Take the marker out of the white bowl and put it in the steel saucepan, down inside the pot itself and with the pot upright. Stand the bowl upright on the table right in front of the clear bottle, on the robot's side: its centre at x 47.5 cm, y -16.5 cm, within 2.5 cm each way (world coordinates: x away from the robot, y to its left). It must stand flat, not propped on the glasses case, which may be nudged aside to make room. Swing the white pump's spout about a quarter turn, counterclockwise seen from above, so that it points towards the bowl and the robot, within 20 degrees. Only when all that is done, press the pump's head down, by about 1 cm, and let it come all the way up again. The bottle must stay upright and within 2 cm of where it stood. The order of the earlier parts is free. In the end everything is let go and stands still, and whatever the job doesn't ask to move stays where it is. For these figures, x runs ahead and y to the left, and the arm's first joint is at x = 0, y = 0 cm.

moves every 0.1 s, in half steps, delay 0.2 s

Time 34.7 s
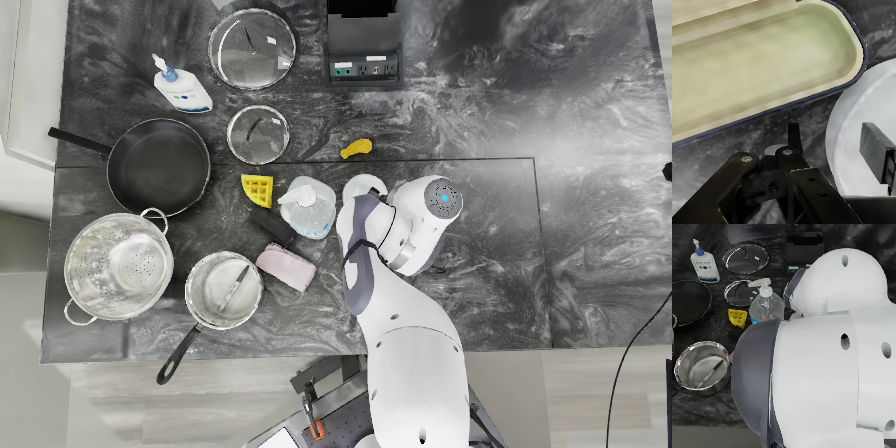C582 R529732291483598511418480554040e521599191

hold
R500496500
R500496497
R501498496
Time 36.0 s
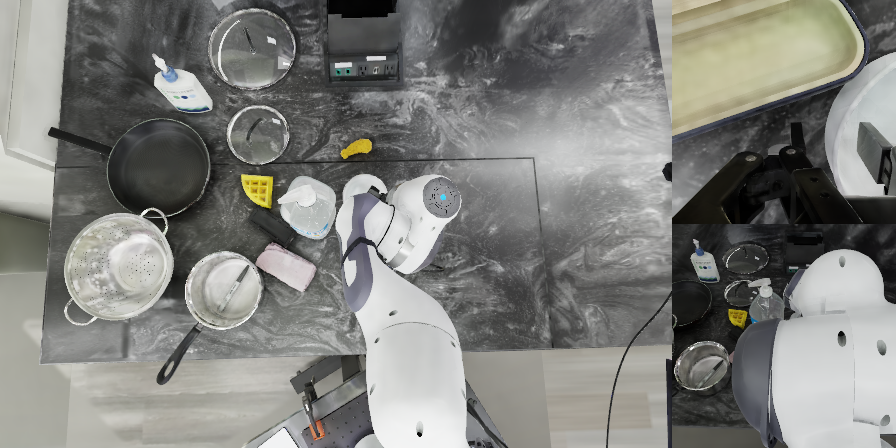C582 R529733292483598511418480554027e521600191

R498498496499500502483
R498498496499500502493
R498498496499500502494
R498498496499500502494
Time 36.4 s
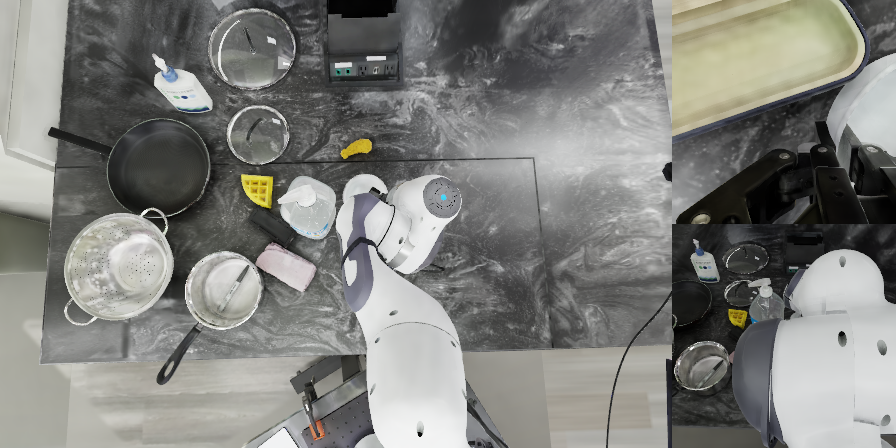C582 R529733292483598511418480554006e521600191

R498498496499500502494
R498498496
R498498496
R500498497
hold
R500472500
R502446501
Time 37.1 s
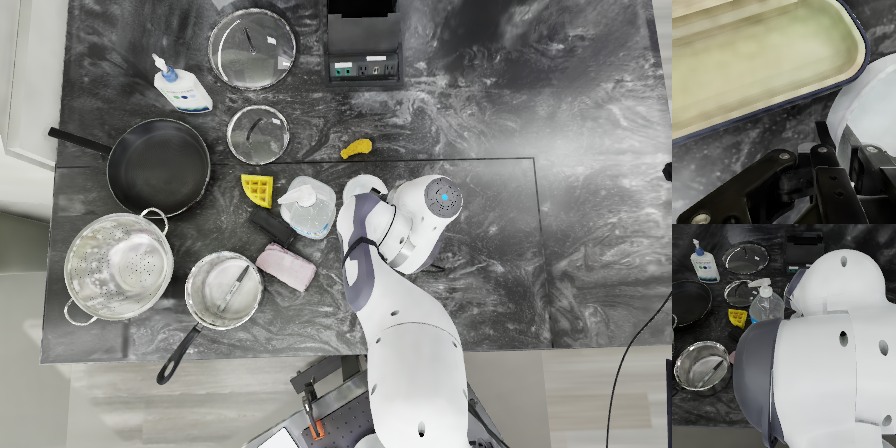C582 R529733292482598511418479554006e521599191

R508404499
R515370494
R524380465501506496494
R527404438501512496494
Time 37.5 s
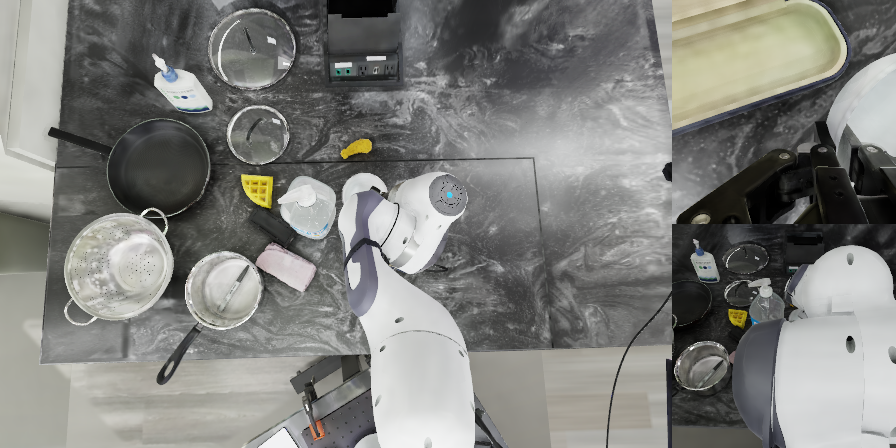C582 R529724292480597511418478553006e522596187

R527436415499516494494
R525466398498518493494
R523482394498518493494
R522490396500518493494
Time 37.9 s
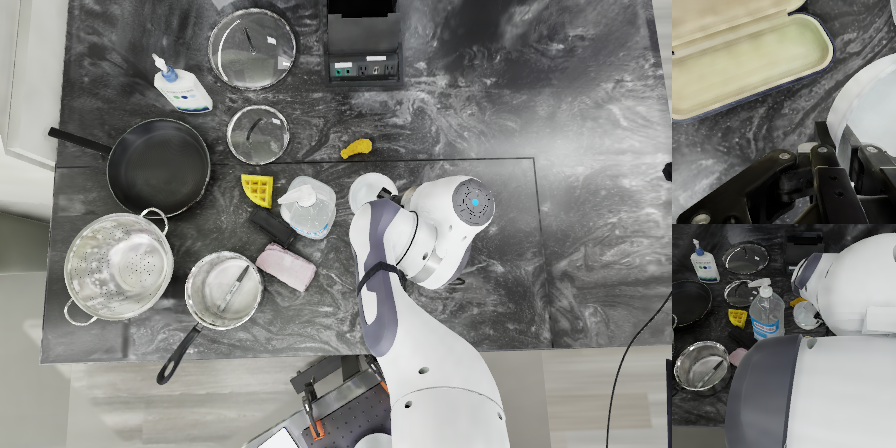C582 R533712283480597511421477557006e525588176

R516492429503514492494
R505490431505516494494
R495486428506518492494
R488486420506522492494
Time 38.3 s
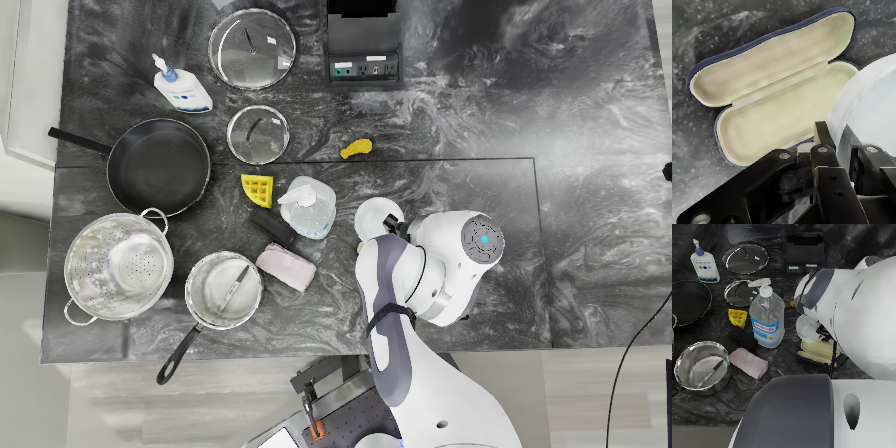C582 R534712269481598510424479562006e528583165

R469484419508522493494
R454482422506522495494
R442482428508522496494
R430482439508520496494
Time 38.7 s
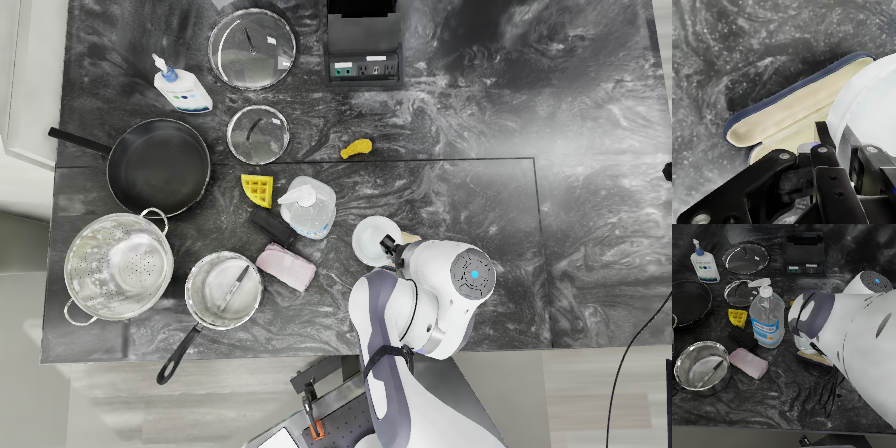C582 R531712257483598510430481568006e530580155

R423482449510520497494
R420482454510520497494
R442484474510516497494
R447500477510514497494
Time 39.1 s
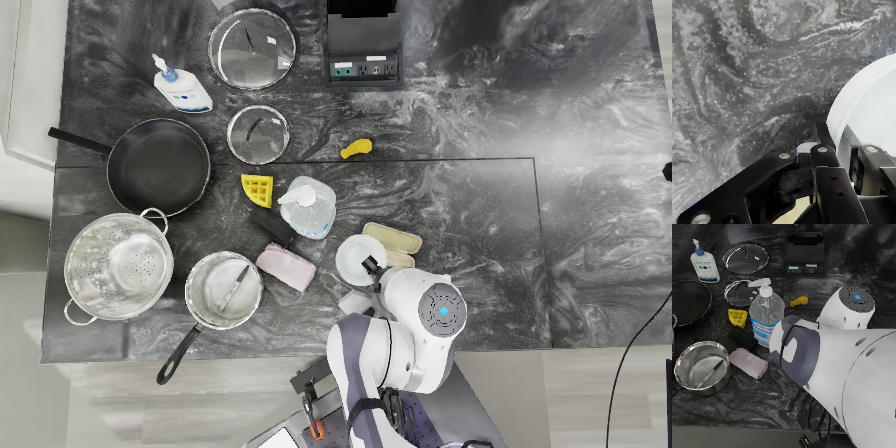C582 R519711247485598511436481574006e531578146

R447516480508516496494
R460516487508514496494
R472538497508510496494
R486556509510506497494
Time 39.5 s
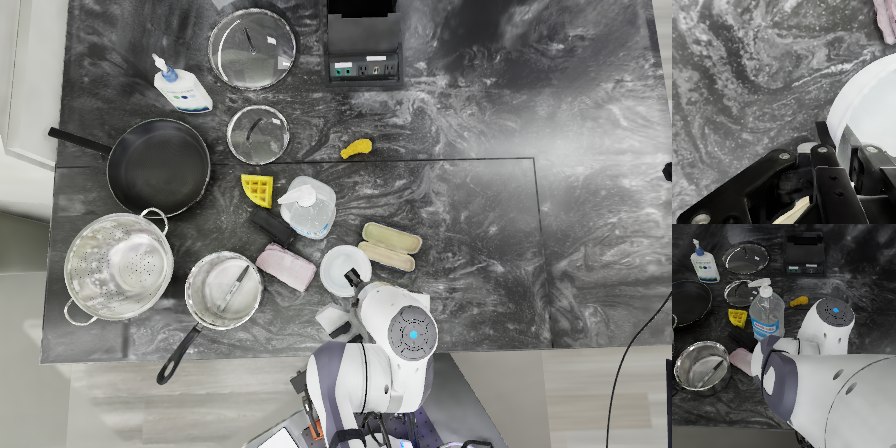C582 R511713241486598512440481578006e531577142

R495550516508506496494
R497558520507504498494
R501558526507502498494
R502556527507502498494
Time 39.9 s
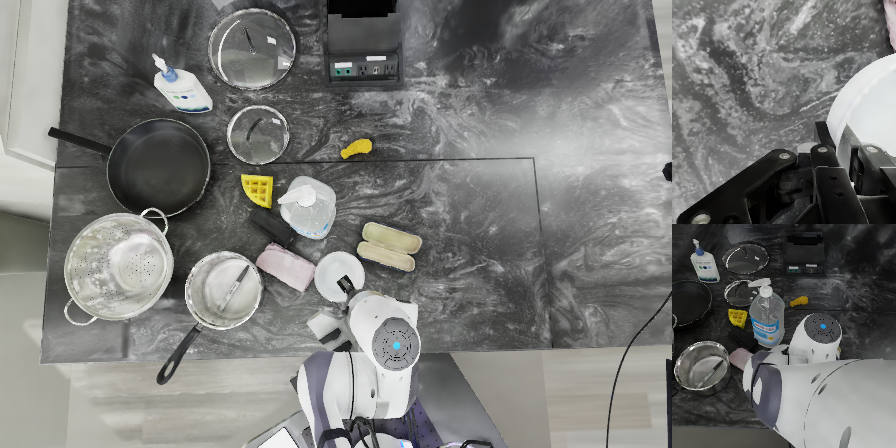C582 R509720238486598513441481579006e529578146

R505546526508502496494
R503538532506500495494
R499530537508500496494
R499524542508500496494
